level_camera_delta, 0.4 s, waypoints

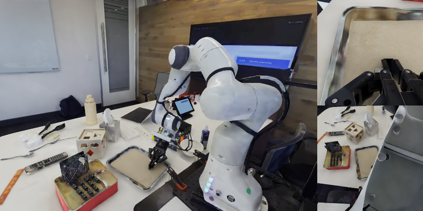R -6 640 721, -45 61 -65, -82 -1 57, 14. Camera 664, 2 35 94, 100 -6 0

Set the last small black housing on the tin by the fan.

R501498499500500500486
